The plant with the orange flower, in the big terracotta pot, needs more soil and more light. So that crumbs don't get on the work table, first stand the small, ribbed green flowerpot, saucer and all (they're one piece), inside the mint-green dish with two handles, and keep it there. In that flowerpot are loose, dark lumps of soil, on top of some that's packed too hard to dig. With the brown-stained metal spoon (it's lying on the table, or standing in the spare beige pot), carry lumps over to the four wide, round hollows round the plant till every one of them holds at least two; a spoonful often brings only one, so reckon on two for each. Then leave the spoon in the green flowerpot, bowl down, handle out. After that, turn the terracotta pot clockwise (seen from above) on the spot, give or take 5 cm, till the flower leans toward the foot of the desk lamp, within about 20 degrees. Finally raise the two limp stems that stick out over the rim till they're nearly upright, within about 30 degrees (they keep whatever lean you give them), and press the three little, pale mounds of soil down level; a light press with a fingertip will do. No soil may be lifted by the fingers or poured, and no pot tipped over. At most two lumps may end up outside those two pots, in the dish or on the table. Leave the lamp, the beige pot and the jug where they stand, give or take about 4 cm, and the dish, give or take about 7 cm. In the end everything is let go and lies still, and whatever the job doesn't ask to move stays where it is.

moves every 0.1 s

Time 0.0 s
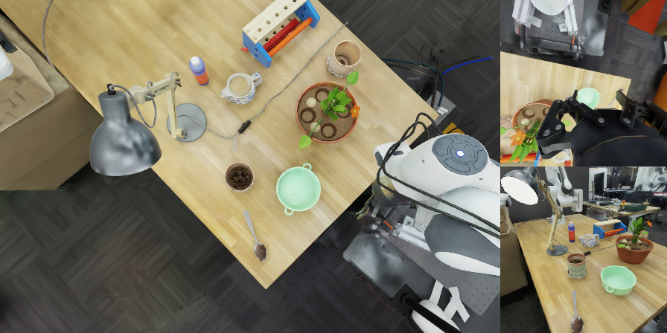C585 R576691244498597476444479420088e678581213

R486506501502498500460
R472511503503495500460
R459516504505493500460
R462515505504494499460
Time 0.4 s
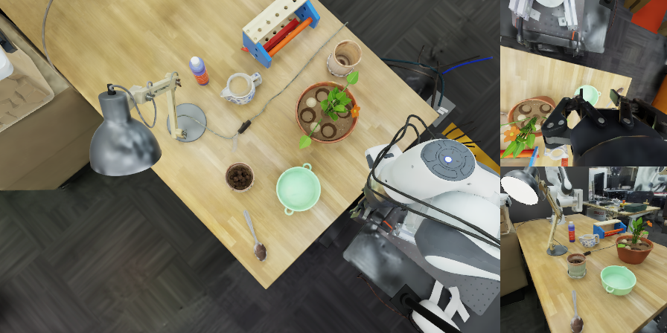C585 R570693244498598478447481418061e673580215

R458517506504493499470
R455517508505493499480
R450518508506492500489
R459514506504494500500
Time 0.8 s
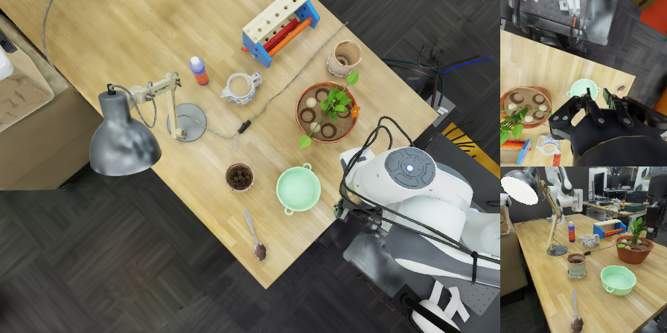C585 R560698245499598483452484414035e661579220

R457515506504494499500
R455516507505494499500
R450517508506493500500
R458515505504495500500
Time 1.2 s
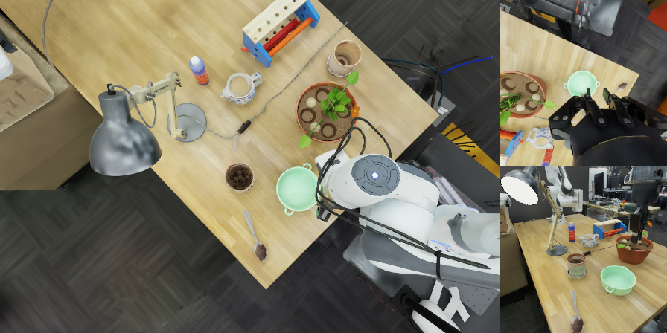C585 R549702246500599487459488410035e650580225

R456516505504495500500
R454517506505495499500
R449517507506494500500
R457515505505496500500
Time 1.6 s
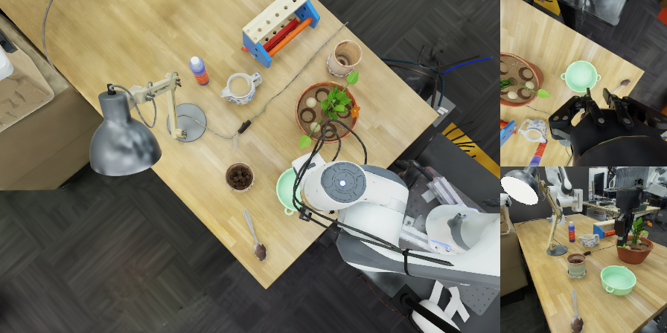C585 R539706247501600491464492407035e640583228

R456516504504496500500
R454517505505495500500
R449518506506494500500
R457515505505496500500
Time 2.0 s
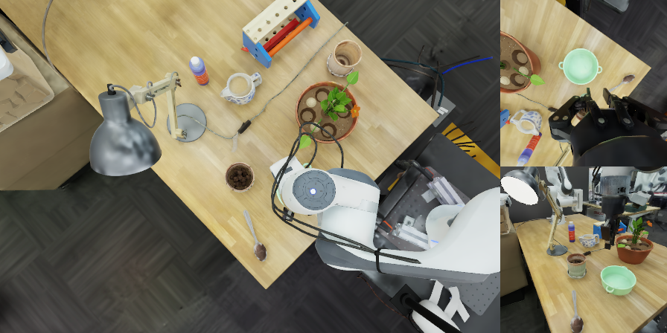C585 R527711248502600496471497404035e629588232

R455517505504496500500
R453517506505495500500
R449518508506494500500
R457515506505496500500
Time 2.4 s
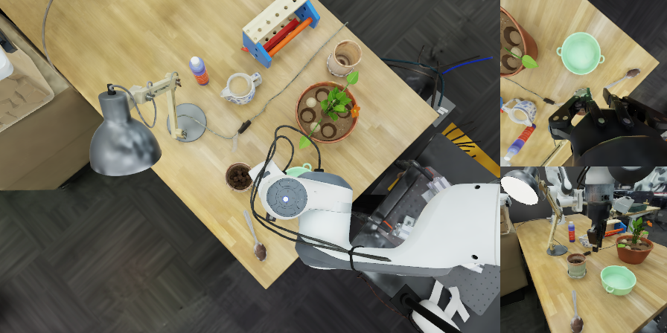C585 R516715248501600500477501403035e619593234

R457517506504496500500
R456519508505496499500
R454519510505496499500
R461517509505497499500
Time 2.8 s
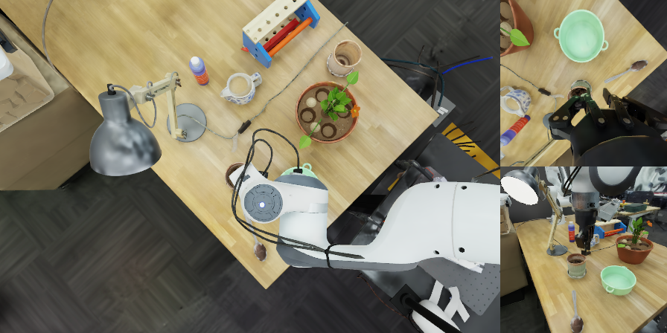C585 R504720249500600504482503402035e611600236

R466517508503499498500
R471516508503500498500
R475514508502500498500
R478512507502500498500
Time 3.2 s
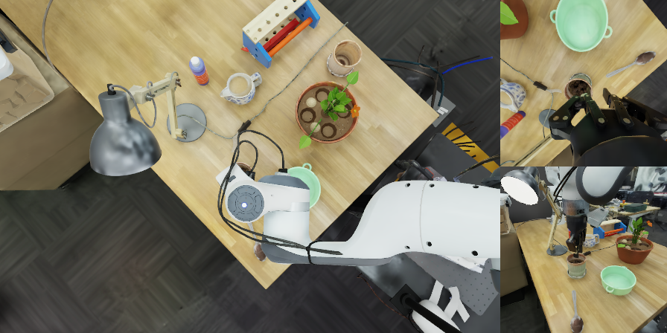C585 R496725250499600504484504401035e604607237

R482511506502501498500
R485509506503500498500
R487507506503500498500
R488506506502501498500
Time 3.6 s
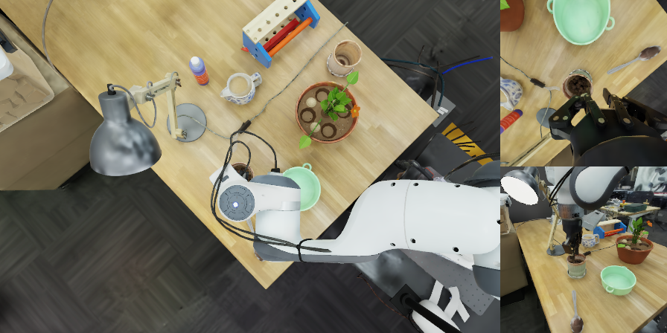C585 R493728250499600505484505401035e601611237

R489505505502501498500
R490505506502501498500
R492504505502501498500
R495503505502501498500
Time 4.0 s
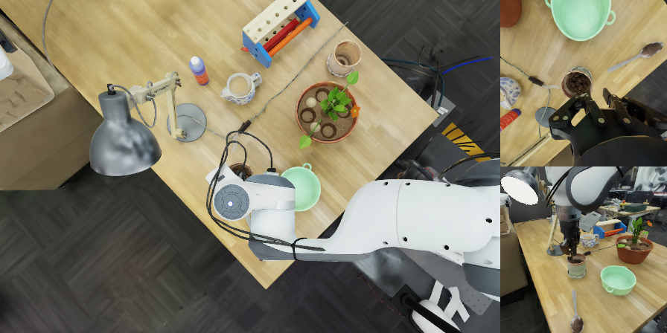C585 R490729250499600505484504401035e599614237

R497502505502501498500
R498501505502501498500
R499500505502501498500
R499500505502501498500
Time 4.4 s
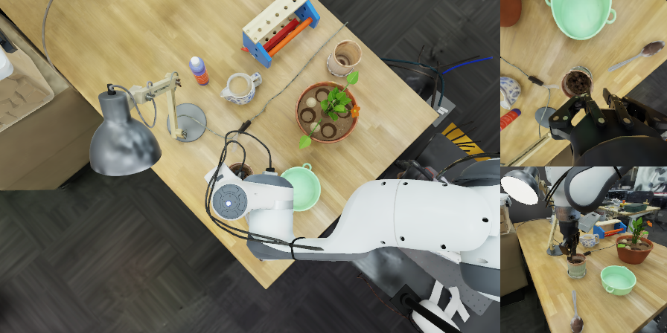C585 R489729251500600505484505401035e598614237

R499500504
R499500502
hold
hold
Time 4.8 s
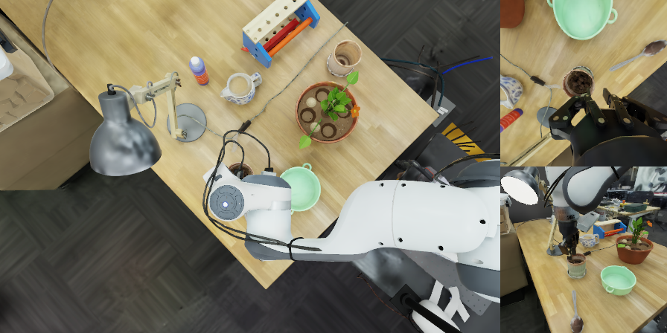C585 R489729252501600506484506402035e598615237

hold
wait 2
R500511500
R500520500
R499527501
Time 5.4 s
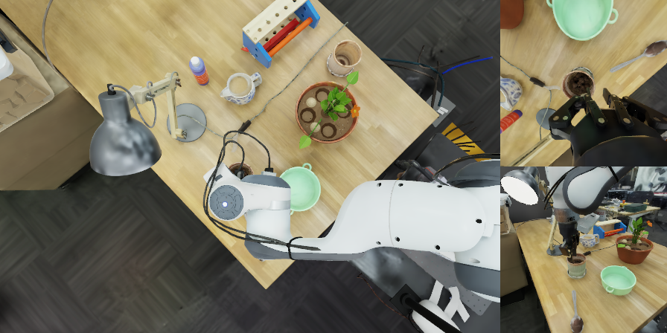C585 R490731252502600506483507402035e597616237

R497528501
R494521501
R492517501
R492513500
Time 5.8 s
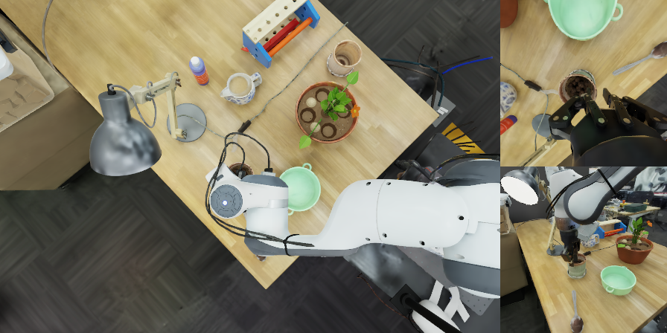C585 R491739252504600506483507402035e595620237

R492511500
R492511500
R493511500
R493511501
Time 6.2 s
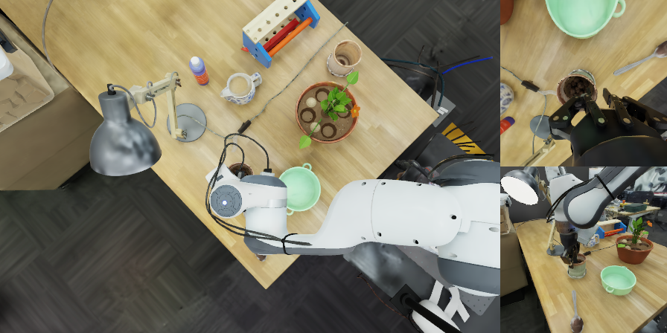C585 R490742252504600506483507402035e594621237

R493509501
R494506500
R494503500
R494502500
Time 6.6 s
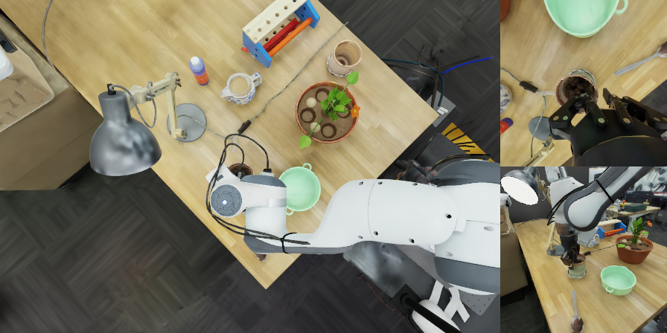C585 R490743252504600506483507402035e593622238

R494501500
R494501500
R496501500
R498501499
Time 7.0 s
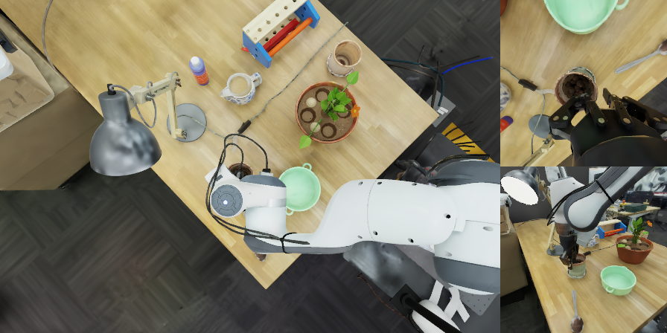C585 R488743252501600506483507402035e593623238

R500501499
hold
hold
R502500500
R502500500
R502500500
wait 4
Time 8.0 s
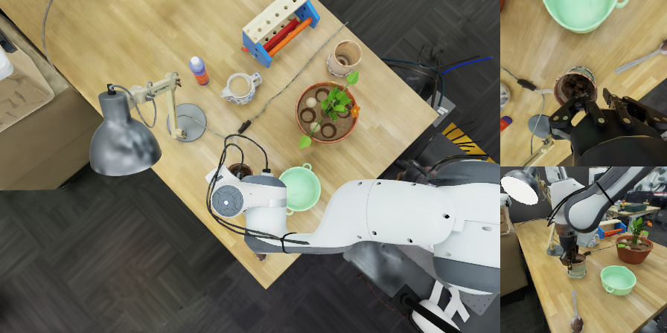C585 R488744252501600506483506402035e593623238

hold
R501498500500500500465
R501498500500500500465
R501498500500500500468
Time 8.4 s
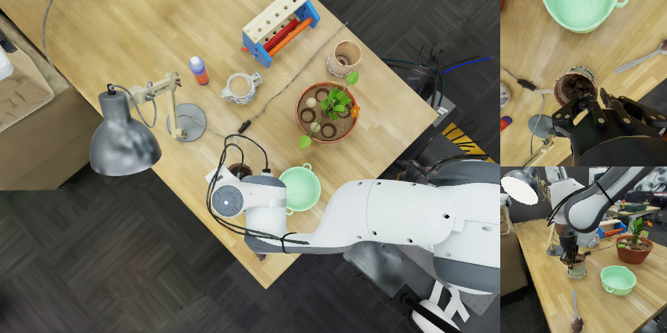C585 R488744252501600506483506402018e593623238

R501498500500500500478
R501498500500500500488
R501499499500500500493
R501499499500500500493
R501499499500500500493
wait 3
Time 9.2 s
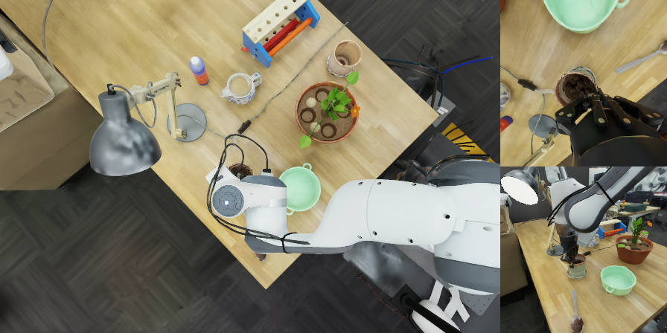C585 R489744252501600507484507402007e594622237

hold
R501486500
R502474500500499500493
R516457498500494500493
R530442497500489500493
R547435495500483500493
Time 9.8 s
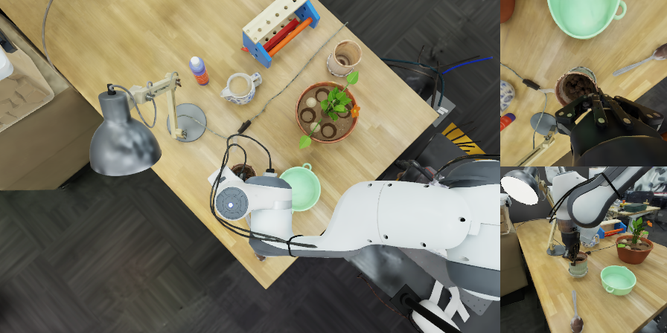C585 R492738251501600507488507401007e597616237

R560434495500478500493
R549449497500482500493
R548463498500482501493
R545474498500481501493
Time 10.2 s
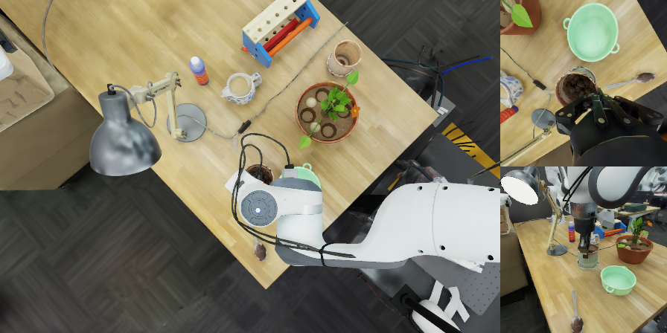C585 R505726250502600507502507400007e608602236

R541481497500480502493
R542483497500479502493
R543482498500478502493
R538481499500480503493
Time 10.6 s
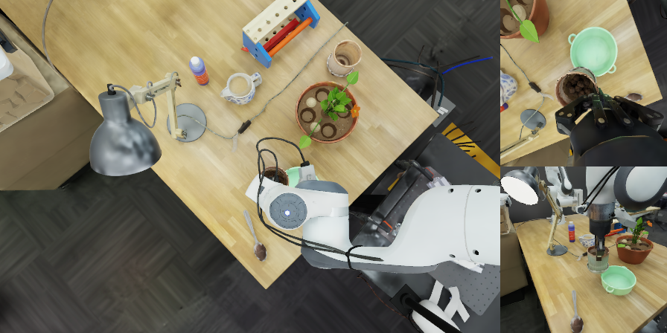C585 R521726248502600507521506403007e618594235

R539480499500479503493
R539479498500478503493
R535479498500480504493
R533481497500483504493
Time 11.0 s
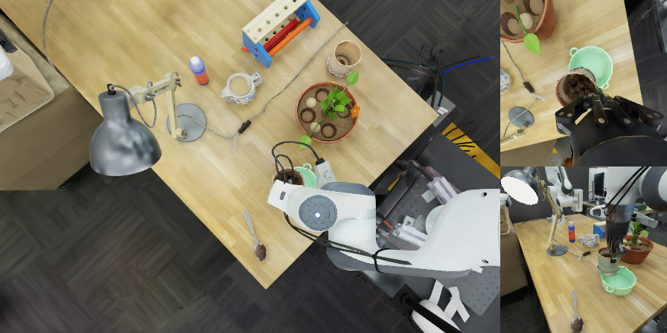C585 R535726247501600507539506408007e627589233

R529482497499485504493
R525483498499487504493
R516483499500490504493
R510484500500493504493
